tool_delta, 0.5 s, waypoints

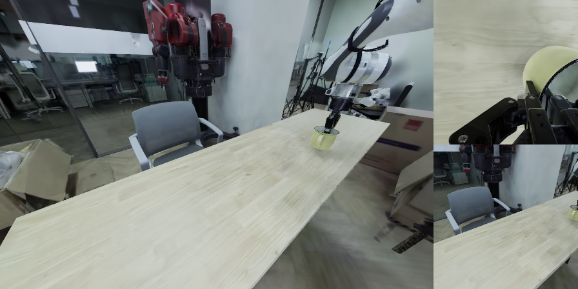R 532 301 609, -11 99 -11, -76 -16 -63, 10. Camera 393, -1 50 86, 100 1 0

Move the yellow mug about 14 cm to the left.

R503610528499498500490
